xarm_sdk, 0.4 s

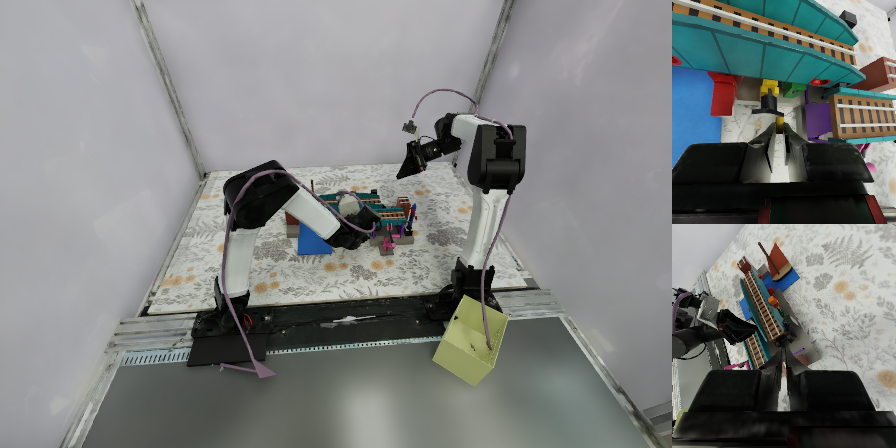R 400 -204 182, 20 85 -49, 81 -42 -40, 4. L 280 -52 41, 86 -16 -48, -2 -96 29, 13. Camera -381 67 707, 73 -6 -69, -8 -100 0
right.set_servo_cartesian([399.6, -204.2, 182.3, -140.4, -50.6, 29.9])
right.set_gripper_position(42)
left.set_servo_cartesian([280.2, -52.1, 41.0, 149.2, -56.1, 25.2])
left.set_gripper_position(128)

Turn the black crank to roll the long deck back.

right.set_servo_cartesian([399.7, -204.2, 182.5, -140.5, -50.6, 29.9])
right.set_gripper_position(38)
left.set_servo_cartesian([279.4, -24.5, 31.8, 152.0, -56.8, 24.0])
left.set_gripper_position(96)
